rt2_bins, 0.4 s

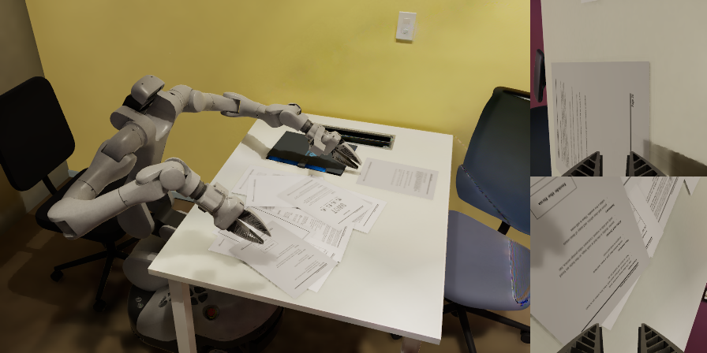R 525 -300 153, 71 23 -67, 57 37 73, 26. L 685 360 44, 86 0 -51, -51 3 -86, 17. Camera 932 -1404 1175, -28 78 -56, 94 34 0

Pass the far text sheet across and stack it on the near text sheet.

0 128 128 128 128 128 128 199 119 128 145 128 128 128 217
